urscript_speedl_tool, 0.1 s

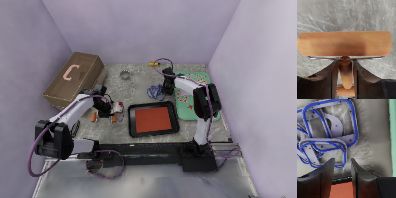R 143 811 526, -2 92 40, 95 15 -28, 31. L -235 769 330, 36 93 1, 5 -1 -100, 23. Camera 862, 2 86 50, 100 -2 0

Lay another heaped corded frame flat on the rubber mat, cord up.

speedl(in_tool([-0.008, 0.003, 0.024, 0.00, 0.00, 0.00]), a=5) # right
rq_move(166) # right
speedl(in_tool([0.000, 0.000, 0.000, 0.00, 0.00, 0.00]), a=5) # left
rq_move(255) # left
